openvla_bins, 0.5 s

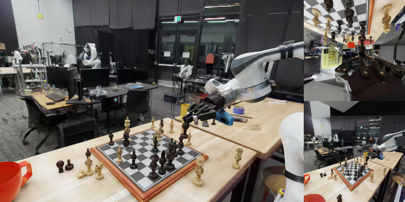R 136 69 628, -84 46 -30, 44 25 -86, 14. Camera 418, 5 -97 -25

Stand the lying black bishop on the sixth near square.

126 161 136 127 127 128 0
